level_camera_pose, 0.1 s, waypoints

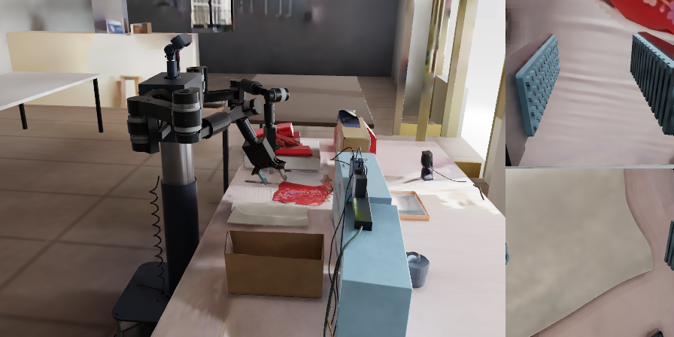R 94 691 1741, 45 87 20, 85 -34 -41, 81. L 83 750 2035, 3 100 -9, 16 -9 -98, 41. Camera 852, 0 34 94, 100 0 0
R523673685545587520585466459081 L521688759503600491516491402041

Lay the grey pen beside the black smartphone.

R524673685544587521585467458084 L519691764501600494507494400043
